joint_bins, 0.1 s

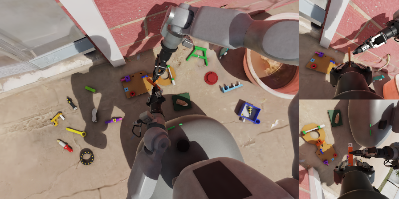R joints 33 80 -109 56 -84 31 63, 444 36 298, -46 49 -74, -74 24 63, 32. L joints 76 -70 1 -118 -61 16 -43, 414 37 260, 74 -25 -62, 14 -84 52, 8. Camera 312 99 1142, 5 -2 -100, -32 -95 0

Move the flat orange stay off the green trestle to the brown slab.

129 128 128 128 128 128 129 85 129 122 126 130 124 126 120 0
